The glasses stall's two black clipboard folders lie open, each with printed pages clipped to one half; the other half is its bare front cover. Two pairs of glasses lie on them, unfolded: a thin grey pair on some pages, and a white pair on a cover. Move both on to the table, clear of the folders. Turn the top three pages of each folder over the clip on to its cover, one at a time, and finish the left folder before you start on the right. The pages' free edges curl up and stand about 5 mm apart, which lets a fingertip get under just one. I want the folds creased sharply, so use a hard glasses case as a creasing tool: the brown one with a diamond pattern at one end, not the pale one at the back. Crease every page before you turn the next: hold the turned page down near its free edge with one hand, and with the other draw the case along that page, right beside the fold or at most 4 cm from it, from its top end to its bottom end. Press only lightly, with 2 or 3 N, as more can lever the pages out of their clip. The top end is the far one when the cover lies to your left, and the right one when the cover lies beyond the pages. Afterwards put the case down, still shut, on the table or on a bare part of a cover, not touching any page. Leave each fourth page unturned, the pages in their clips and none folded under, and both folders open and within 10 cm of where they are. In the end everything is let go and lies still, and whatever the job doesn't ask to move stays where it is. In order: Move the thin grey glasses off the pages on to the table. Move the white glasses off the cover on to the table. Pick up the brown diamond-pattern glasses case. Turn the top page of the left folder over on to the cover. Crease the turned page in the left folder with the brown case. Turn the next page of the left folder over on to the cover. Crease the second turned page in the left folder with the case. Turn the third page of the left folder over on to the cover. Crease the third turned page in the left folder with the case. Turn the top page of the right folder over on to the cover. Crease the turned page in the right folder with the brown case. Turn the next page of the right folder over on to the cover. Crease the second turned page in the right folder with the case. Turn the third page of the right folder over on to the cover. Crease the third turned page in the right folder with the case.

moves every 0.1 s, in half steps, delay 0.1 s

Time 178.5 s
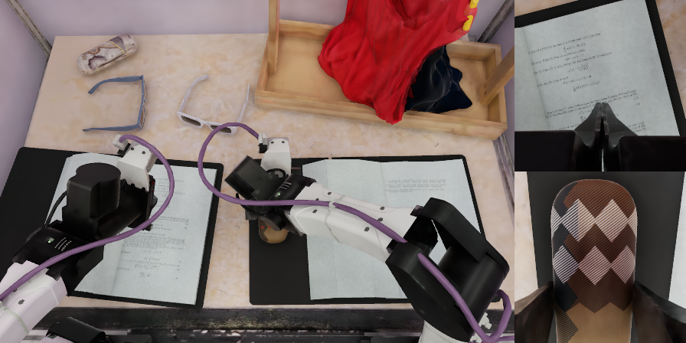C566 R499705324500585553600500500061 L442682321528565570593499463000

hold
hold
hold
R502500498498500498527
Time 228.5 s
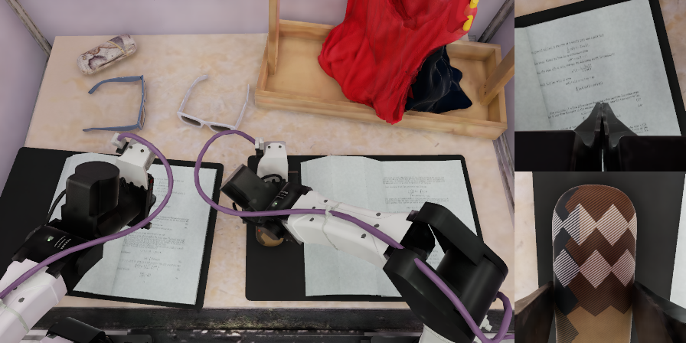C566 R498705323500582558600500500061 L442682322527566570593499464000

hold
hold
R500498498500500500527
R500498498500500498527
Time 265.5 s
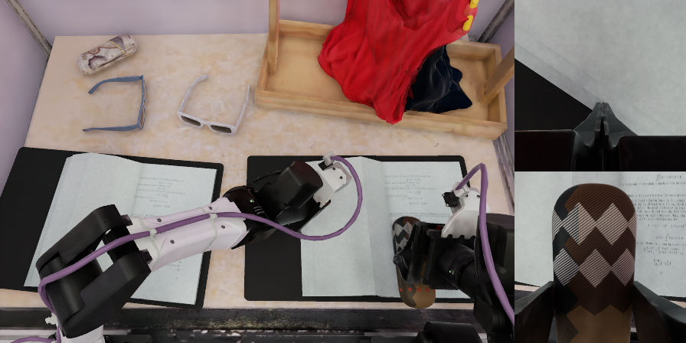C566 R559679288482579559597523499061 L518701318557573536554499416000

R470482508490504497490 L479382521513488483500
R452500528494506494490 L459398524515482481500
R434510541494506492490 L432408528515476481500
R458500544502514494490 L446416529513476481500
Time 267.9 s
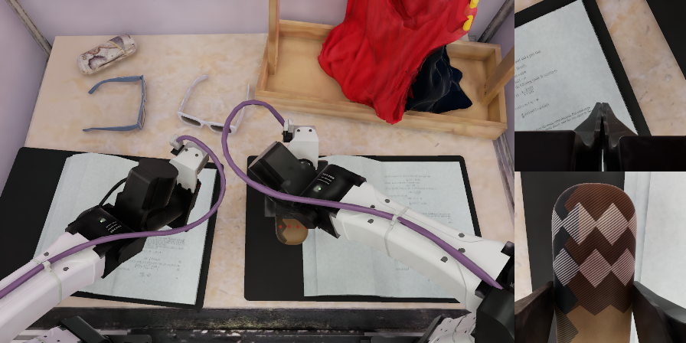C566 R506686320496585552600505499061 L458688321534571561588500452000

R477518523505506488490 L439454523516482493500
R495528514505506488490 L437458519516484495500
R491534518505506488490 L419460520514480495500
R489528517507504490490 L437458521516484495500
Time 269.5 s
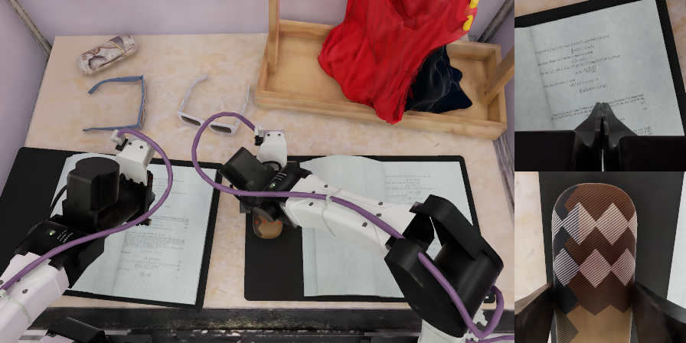C566 R497702326499585553600502498061 L441683323526566570594499466000

R514520497504504492490 L502494506
R514514497504504492490 L502494504
R514512497504504492490 L502496504
R516510497504504492490 L502496504
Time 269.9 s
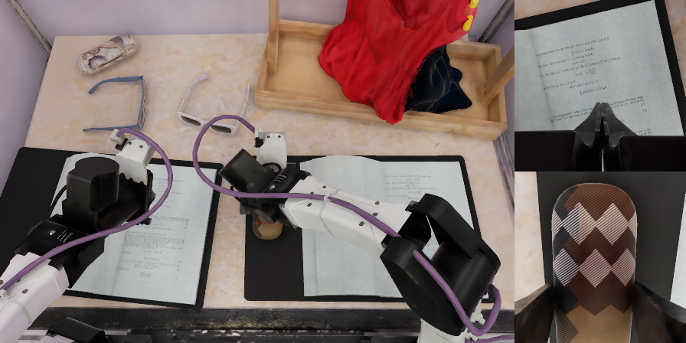C566 R496703326499585553600502498061 L441682324526566571594499466000

R516512497504504492490 L500496502
R514510497502504492490 L500498502
R510504499502502494490
R506502500
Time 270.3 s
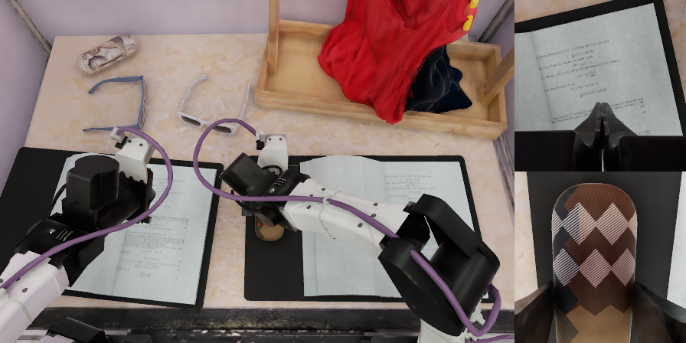C566 R498705326502584554600500497061 L441682324526566571594499466000

R506502500
hold
hold
R502500498498500500527 L500502498500500500540
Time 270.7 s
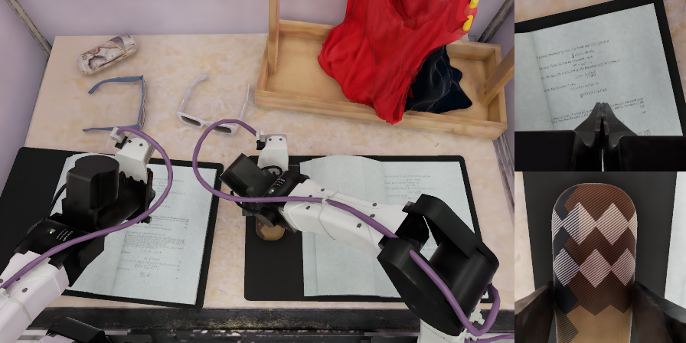C566 R498705326503584555600499496061 L441682324526566571594499466000

R500500498498500500527 L500502498500500500540
R500480498498500500526 L500502498500500500540
R500462498 L500502498500500500540
R500422498 L500502498500500500540
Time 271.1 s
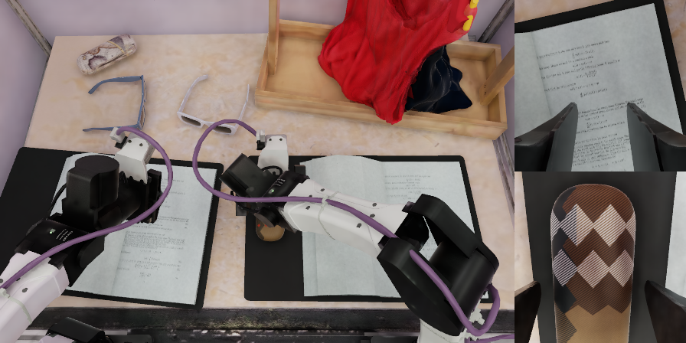C566 R499705326504584554600498496087 L441682324526566571594499466049

R496384502 L500502498500500500531
R518362495 L500502498500500500510
R547356482504500504500 L500502498500500500505
R596382463
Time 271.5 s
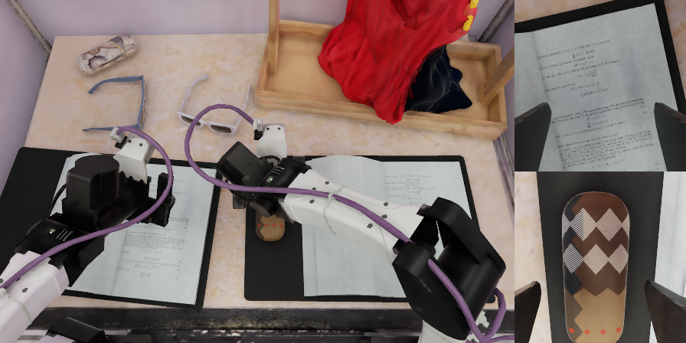C566 R498694326504584554600498496087 L441682324526566571594500466087

R627410453
R643444451494498496500
R637462451492496496500
R592472461492492498500
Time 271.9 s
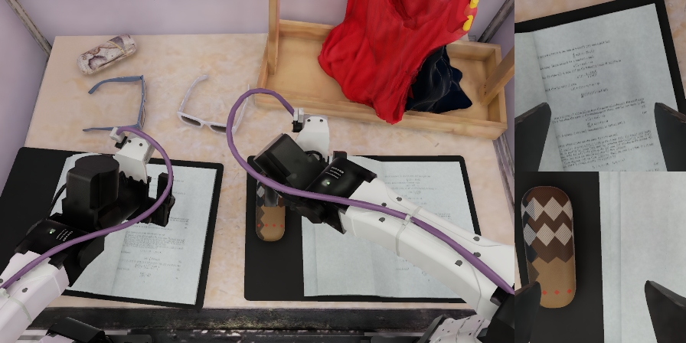C566 R515679321504582557600500493087 L441682324526566571594500466087

R558484465492488498500
R525492475492488500500
R513500481490490499500
R509500484492492500500
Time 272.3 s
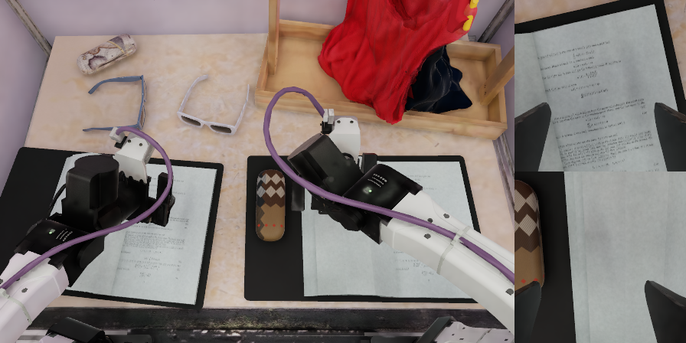C566 R524676318505582557600499494087 L441682324526565571594500466087

R507498486492492502500 L500504498
R505498488494494502500 L500504498
R505498488494494502500 L500504498
R505496490496494502500 L500504498
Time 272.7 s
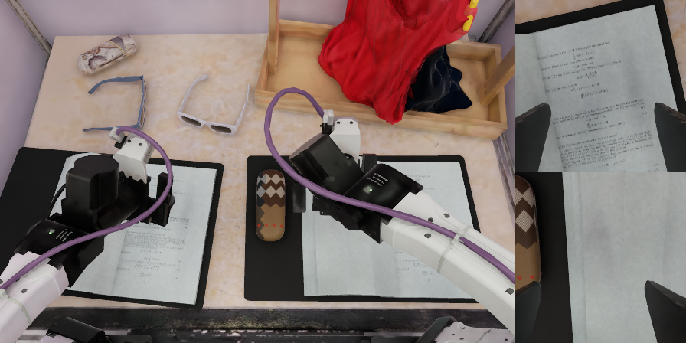C566 R525677318504583556600498495087 L441681324526565571594500466087

R502496492
R502498496
hold
hold
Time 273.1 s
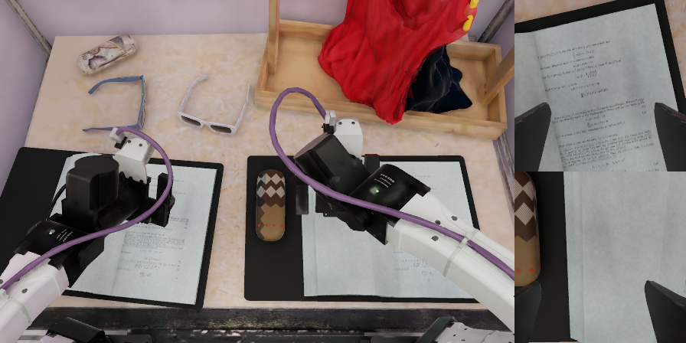C566 R525676316502584555600499497087 L441682324526565571594500466087

hold
hold
hold
hold
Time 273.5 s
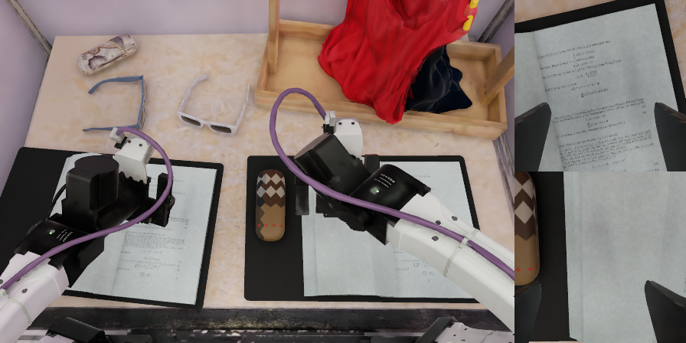C566 R525676316502584554600499498087 L441682324526565571594500466087

hold
hold
hold
hold
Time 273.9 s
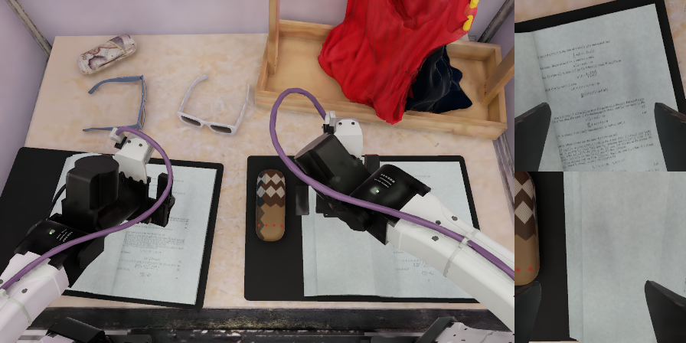C566 R525676316502584554600499498087 L441682324526565571594500466087

hold
hold
hold
hold
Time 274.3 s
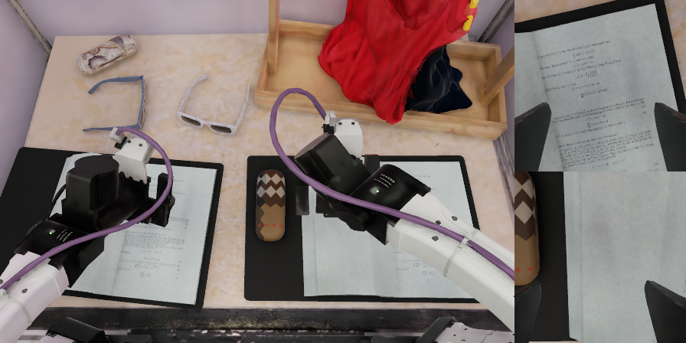C566 R525676316502584554600499498087 L441682324526565571594500466087

done
